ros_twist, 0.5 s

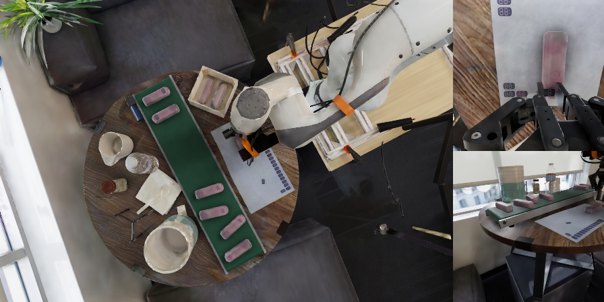R 404 -8 56, 3 1 -100, 100 3 3, 16. Camera 510 96 963, -3 -7 -100, -89 45 0

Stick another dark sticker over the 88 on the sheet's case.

twist: {linear: {x: 0.003, y: -0.002, z: -0.024}, angular: {x: 0.01, y: -0.01, z: 0.01}}
gripper: {position: 0.000}
